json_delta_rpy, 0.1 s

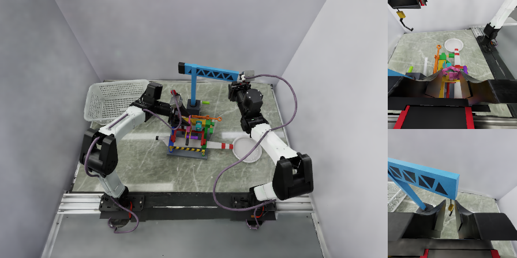R 467 -199 301, 98 20 -1, 20 -98 1, 24. L 328 4 220, -13 -97 -21, -99 13 1, 45. Camera -150 -2 952, 50 -2 -86, 0 -100 2

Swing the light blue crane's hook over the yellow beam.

{"right": {"position": {"x": 0.1, "y": -0.2, "z": -0.8}, "grip": 0.21}, "left": {"grip": 0.00}}
